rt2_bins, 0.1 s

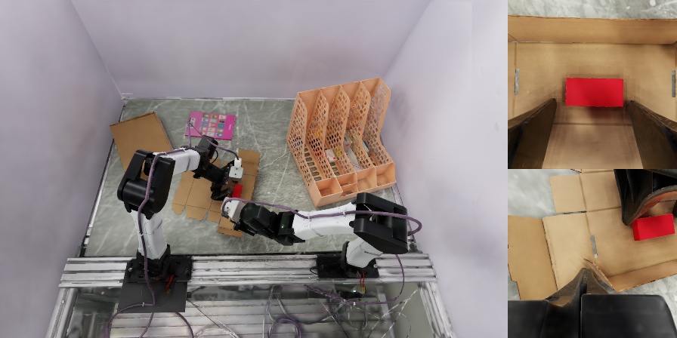R 156 48 47, 46 63 -63, 88 -39 26, 0. L 282 75 21, -17 -77 -61, -98 21 0, 81. Camera -183 45 949, 51 -5 -86, -2 -100 4

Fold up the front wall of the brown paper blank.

0 130 129 127 127 128 128 255 128 128 128 128 128 128 29
